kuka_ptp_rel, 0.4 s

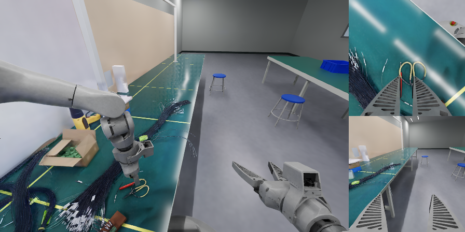R joints -143 4 7 -166 5 -25 7, 215 -252 227, 93 1 -37, 0 -100 -3, 119. L joints -34 49 126 -119 -101 61 20, 275 199 63, 12 3 -99, -86 -49 -12, 30. Base. Camera -116 25 639, 85 0 -53, -1 -100 -1

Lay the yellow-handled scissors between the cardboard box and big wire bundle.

L: PTP_REL {A1 1.90, A2 -1.34, A3 -0.10, A4 -0.54, A5 -1.18, A6 -1.71, A7 2.90}
L: GRIP(31.3)
